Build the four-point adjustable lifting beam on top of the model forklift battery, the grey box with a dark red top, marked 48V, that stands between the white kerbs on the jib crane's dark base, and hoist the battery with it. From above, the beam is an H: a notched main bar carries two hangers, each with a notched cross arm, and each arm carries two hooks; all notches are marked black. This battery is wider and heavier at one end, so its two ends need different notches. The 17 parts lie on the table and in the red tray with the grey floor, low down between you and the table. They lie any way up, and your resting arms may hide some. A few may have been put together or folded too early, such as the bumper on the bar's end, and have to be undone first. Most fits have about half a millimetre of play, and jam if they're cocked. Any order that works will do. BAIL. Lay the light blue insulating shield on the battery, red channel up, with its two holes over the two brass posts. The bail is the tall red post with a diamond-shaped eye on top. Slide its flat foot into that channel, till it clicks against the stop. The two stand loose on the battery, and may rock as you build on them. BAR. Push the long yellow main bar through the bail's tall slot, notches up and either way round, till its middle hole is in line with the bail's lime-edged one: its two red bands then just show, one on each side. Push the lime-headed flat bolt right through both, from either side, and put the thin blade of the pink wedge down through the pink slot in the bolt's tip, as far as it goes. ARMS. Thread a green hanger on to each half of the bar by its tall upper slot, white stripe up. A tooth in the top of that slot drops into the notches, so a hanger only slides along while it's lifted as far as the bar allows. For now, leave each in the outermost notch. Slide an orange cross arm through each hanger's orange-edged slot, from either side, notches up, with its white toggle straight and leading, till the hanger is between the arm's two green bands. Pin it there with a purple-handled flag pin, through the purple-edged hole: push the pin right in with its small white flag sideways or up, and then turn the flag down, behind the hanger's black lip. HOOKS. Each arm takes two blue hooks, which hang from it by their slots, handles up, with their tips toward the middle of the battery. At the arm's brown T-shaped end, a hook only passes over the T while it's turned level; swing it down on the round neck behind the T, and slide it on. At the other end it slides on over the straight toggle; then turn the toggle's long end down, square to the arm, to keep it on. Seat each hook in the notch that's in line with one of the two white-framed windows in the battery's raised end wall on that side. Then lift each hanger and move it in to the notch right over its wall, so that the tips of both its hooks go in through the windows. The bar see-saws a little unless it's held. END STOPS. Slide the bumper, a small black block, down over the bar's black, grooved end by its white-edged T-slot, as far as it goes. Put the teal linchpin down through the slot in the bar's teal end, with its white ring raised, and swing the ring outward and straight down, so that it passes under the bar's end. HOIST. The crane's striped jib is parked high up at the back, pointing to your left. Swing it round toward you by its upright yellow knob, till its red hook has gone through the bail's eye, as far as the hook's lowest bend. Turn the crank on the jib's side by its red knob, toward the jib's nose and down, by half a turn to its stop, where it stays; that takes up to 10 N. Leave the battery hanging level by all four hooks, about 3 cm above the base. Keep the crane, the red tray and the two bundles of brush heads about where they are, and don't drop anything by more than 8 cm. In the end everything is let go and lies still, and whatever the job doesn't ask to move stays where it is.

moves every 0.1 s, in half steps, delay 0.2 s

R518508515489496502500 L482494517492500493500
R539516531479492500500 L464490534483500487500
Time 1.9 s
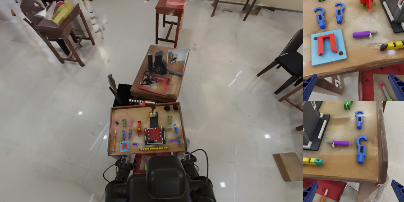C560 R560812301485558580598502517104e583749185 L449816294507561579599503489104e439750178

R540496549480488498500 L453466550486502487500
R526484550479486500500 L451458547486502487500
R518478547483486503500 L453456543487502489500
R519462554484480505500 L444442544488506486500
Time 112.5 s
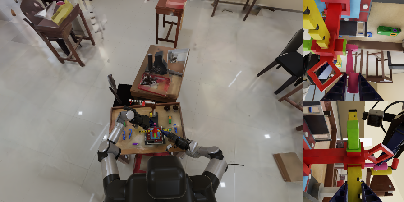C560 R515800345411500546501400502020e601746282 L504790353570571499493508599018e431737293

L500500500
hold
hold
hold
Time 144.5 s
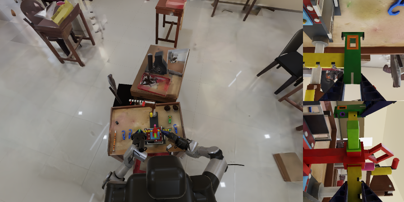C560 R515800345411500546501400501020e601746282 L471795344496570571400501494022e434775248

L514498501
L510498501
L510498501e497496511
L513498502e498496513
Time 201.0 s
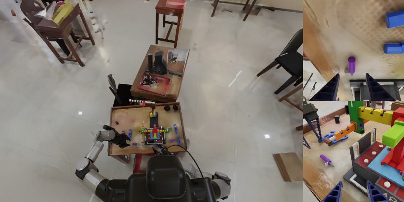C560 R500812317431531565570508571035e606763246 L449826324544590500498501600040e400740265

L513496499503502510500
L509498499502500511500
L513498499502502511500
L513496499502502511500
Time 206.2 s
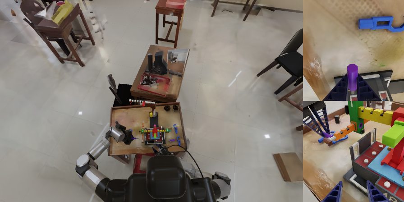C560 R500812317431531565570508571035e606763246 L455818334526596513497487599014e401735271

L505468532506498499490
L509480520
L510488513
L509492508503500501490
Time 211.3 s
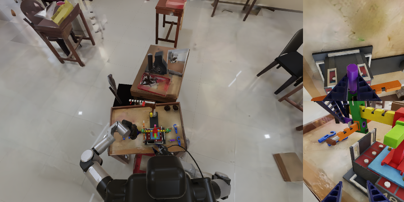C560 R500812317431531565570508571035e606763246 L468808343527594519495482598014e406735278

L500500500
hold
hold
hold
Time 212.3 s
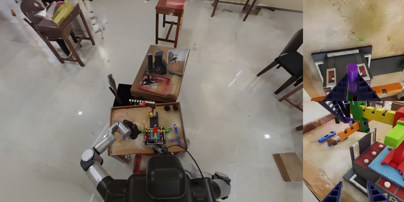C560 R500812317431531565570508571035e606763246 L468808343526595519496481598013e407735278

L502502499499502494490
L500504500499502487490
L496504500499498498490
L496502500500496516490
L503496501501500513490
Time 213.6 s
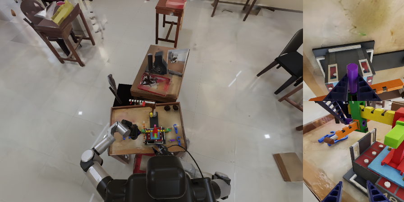C560 R500812317431531565570508571035e606763246 L470809342530594518496482598014e407735278

L503496501
L494500501
L494500501
L497500502
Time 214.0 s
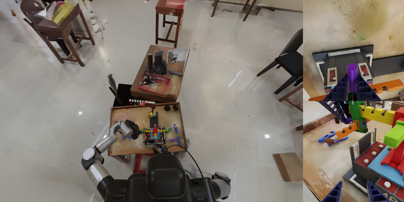C560 R500812317431531565570508571035e606763246 L470808342523596518497482598014e408734280

L497500502
L497500502
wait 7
L500500500500500500514
L500500500500500500512
L500500500500500500510
hold
hold
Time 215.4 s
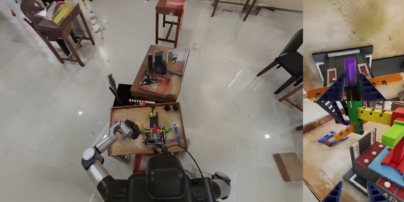C560 R500812317431531565570508571035e606763246 L469809343523596519497482598024e408734280

hold
L496488498
L493474495
L493456492
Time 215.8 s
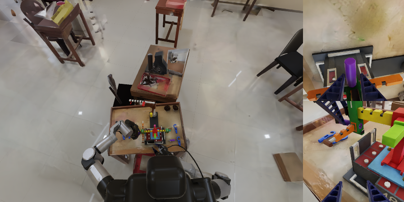C560 R500812317431531565570508571035e606763246 L469808342523596518497482598024e408734280

L491446489
L493456492507508492500
L497470495513516486500
L495488491515518482500
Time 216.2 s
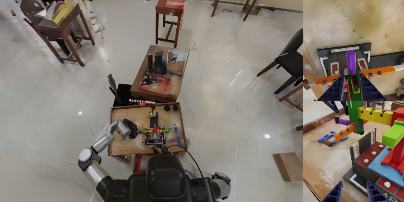C560 R500812317431531565570508571035e606763246 L467800341524595519497481598024e404730278

L495492491520520479500
L491500489524518477500
L491504489525516479500
L490510487526514481500
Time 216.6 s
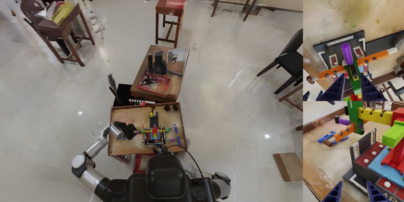C560 R500812317431531565570508571035e606763246 L465796341539588528508467594024e397729269

L492510486527512480500
L489514485530508480500
L490514487532506484500e491540429
L490516487531504486500
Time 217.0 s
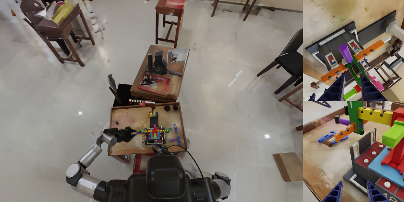C560 R500812317431531565570508571035e606763246 L464797339555574540511446584024e392733256

L491514489533502485500
L488516491534500487500
L486520492533498490500
L485518495534498492500
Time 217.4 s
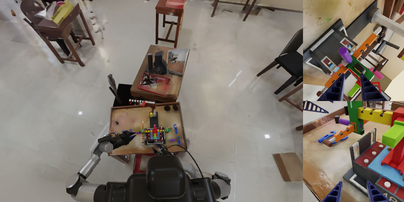C560 R500812317431531565570508571035e606763246 L462799337563556554509426566024e393742242

L485516495534498492500
L485516495534498492500
L485516495535496493500
L487516498536496495500
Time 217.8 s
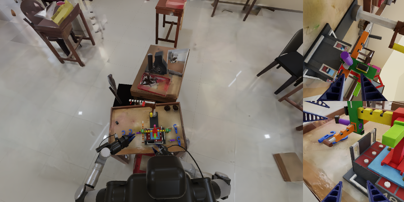C560 R500812317431531565570508571035e606763246 L461802336567535565505410543024e403758230

L487516498535498496500
L489514502535498496500
L491512505536498498500
L496512505536498498500
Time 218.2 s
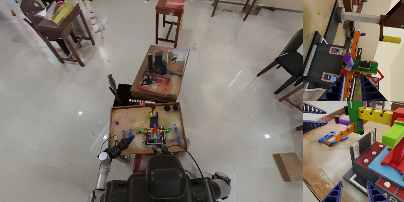C560 R500812317431531565570508571035e606763246 L459805335568514572503401517024e417769227

L497512506533500497500
L499508505520500498500
L501506506512498497500
L506504506513500499500
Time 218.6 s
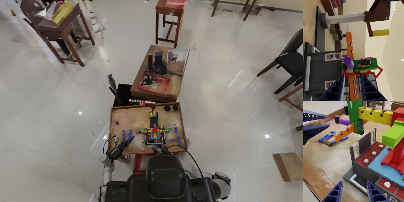C560 R500812317431531565570508571035e606763246 L459807336568496573503400492024e426774234

L508506507513502499500
L504502507511500498500
L502502503
hold
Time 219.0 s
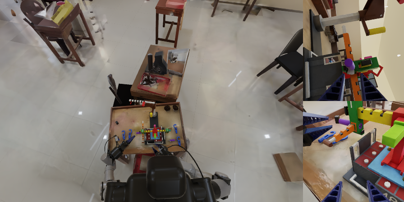C560 R500812317431531565570508571035e606763246 L460808337568489572503402482024e428774240

hold
hold
L513490511501500495500
L523484519503500489500
L522486518503500489500
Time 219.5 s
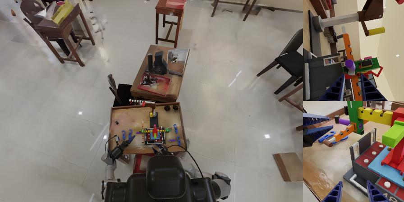C560 R500812317431531565570508571035e606763246 L460808337568487572502402481024e429775242

L518492515500498493500
L515494514
L514494513
L513494511501500497500
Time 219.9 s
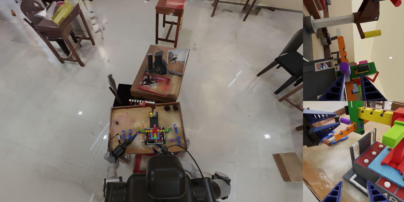C560 R500812317431531565570508571035e606763246 L465805341567482572496402480024e432775245

L510494510
L509496508
L509496508
L510496510
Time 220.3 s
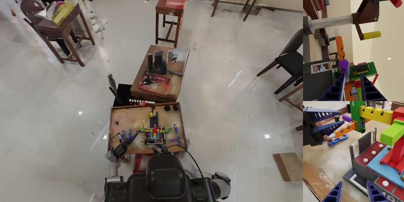C560 R500812317431531565570508571035e606763246 L466805342566481573495402480024e433775246

L510494513
L508494509500502500476
L506496506500502500476
L502496503500500500487
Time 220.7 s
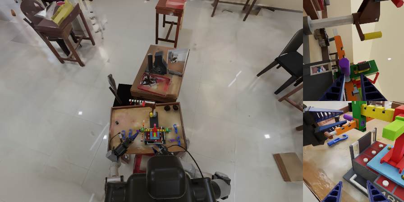C560 R500812317431531565570508571035e606763246 L468805343566481572495402480019e434775247

hold
hold
hold
hold
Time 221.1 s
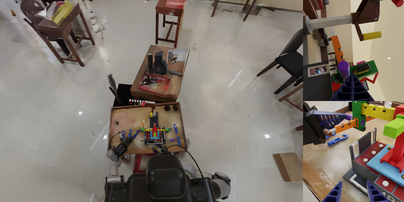C560 R500812317431531565570508571035e606763246 L468804344567481572494402480000e434775247

hold
hold
hold
L500500500500500500536
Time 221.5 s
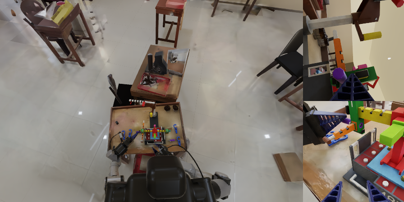C560 R500812317431531565570508571035e606763246 L468804344567481572494402480000e434775247

L500500500500500500536
L500500500500500500527
L500502500500500500508
hold
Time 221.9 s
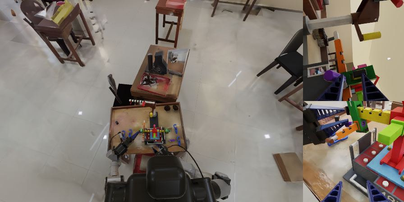C560 R500812317431531565570508571035e606763246 L468804344566481572494402480030e434775247

hold
hold
L489504488
L479508480
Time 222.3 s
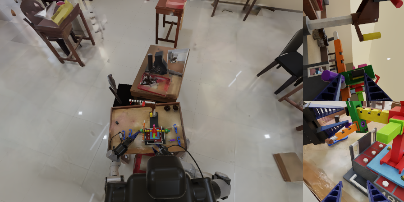C560 R500812317431531565570508571035e606763246 L468804344566481572494402480034e434775247

L473510477
L483504487
L485502490
L484500488
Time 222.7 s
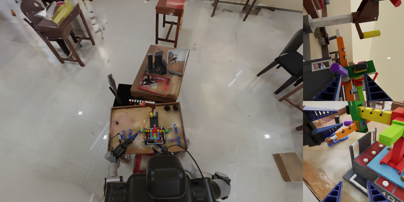C560 R500812317431531565570508571035e606763246 L465805341567481572494402480035e432775246

L483502487
L487502489
L486502492
L486502492
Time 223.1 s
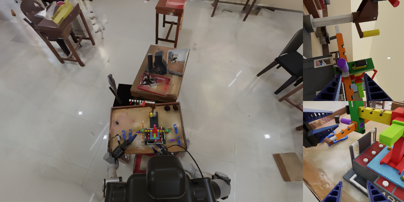C560 R500812317431531565570508571035e606763246 L463806339567481572494402480035e431775245

L487500494
L489500493
L492500493
L494500497
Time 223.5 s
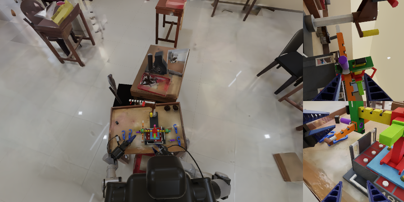C560 R500812317431531565570508571035e606763246 L462806337567481572494402480035e431775244

L496498500
L496496500
L496496500
L496498500
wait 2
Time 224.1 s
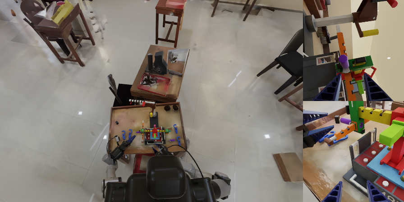C560 R500812317431531565570508571035e606763246 L461806337567481572494402480035e430775244

hold
hold
R506488499493488495500 L501486495504504507493
R512476500487478489500 L504474486505508513493
R511446507499482482500 L504472484506514518495
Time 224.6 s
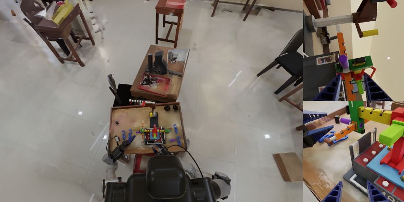C560 R500812316430533564569509572035e607761248 L461806336567481572495402480034e430774244

R507430500508490477500 L505474485508518521500
R499446494505494485500 L503482494506512515500
R497444495513500495500 L502490496505512516500
R502436496521504497500 L505494497505516520500
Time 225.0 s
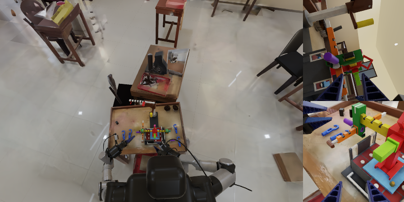C560 R503802317430543557563501577035e613749264 L461800334575487565505403475028e425773240

R501438495519504501500 L503488501507514519500
R502442496519502510500e512512456 L507490500508518521500
R502442496524500518500 L504492502509522527500
R507452496521498525500 L502490508513524530500
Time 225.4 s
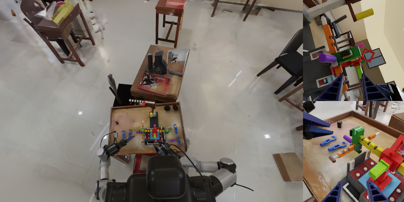C560 R503790317431535563564491576035e615748263 L461799334582495556515406470028e420770242

R509464495518496527500 L506494506513524530500
R511476498515494526500 L505498509510522529500
R511480498512494528500 L502498508510522529500
R512494505506498515500 L503498510511524531500
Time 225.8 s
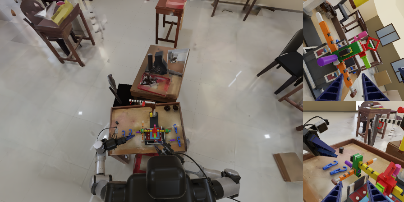C560 R503779316424511564564491577035e616752247 L461797335590510542529413460028e414765250

R518512508e474520443 L503500510511524531500
R509506504 L503500510510524529500
L503502510510522529500
L503502510511522531500
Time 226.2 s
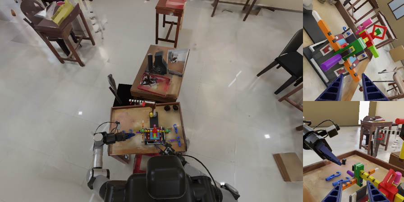C560 R504777316422501563563493578035e611759230 L462797337592527528539424448028e411759258

L504502507511524531500
L503500510510524529500e508478542
L503502510510524529500e511478540
L505498513512522528500
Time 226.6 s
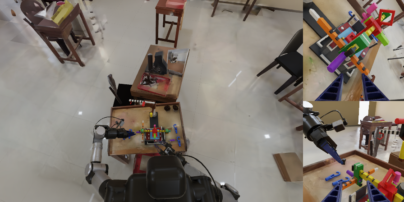C560 R504777316422501563563493578035e611759230 L462798338587546516545438436028e410753266

L503500510511524531500
L504500507511524531500
L504500507511524531500
L506500506510524529500
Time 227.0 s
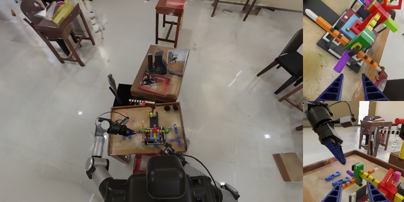C560 R504777316422501563563493578035e611759230 L462799340578563507545452424028e411748273

L506498506510524529500
L506500506511524531500
L506498506511524531500
L505498504510524529500
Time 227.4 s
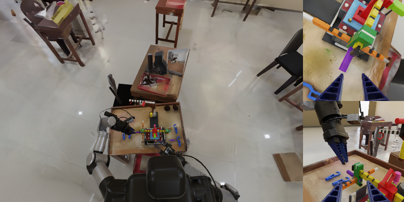C560 R504777316422501563563493578035e611759230 L462799342563578500540468414028e413743279

L506498503510524529500
L508498502510524529500
L508496502511524531500
L505498501511524531500e510470522
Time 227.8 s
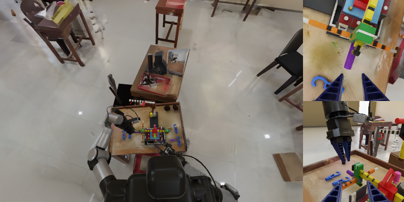C560 R504777316422501563563493578035e611759230 L462799343544590497531482407028e416739284

L508498502510524529500e510468522
L505498501511524531500
L507498500511524531500
L511500498510524529500
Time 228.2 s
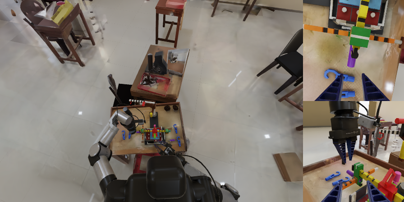C560 R504777316422501563563493578035e611759230 L463798343523597498517494402028e419734289

L509502499510524529500
L506502499507516517500e510482513
L503500498503506505500e499484505
hold
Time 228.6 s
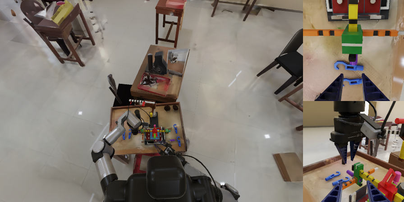C560 R504777316422501563563493578035e611759230 L464798343503600503501503400028e423731292

hold
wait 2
Re507496512 L503520501497498495500
Re507496512 L504536502495498491500
L497538499493498492500
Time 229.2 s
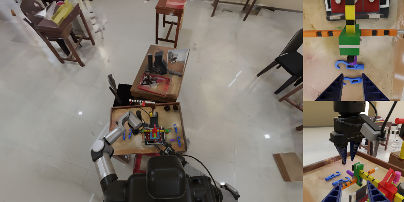C560 R504777316422501563563494577035e611759230 L465799344503600504500504400028e423730292

L499530498495498496500
L499526498
L499524498496500498500e500498500
L499522498e498496501
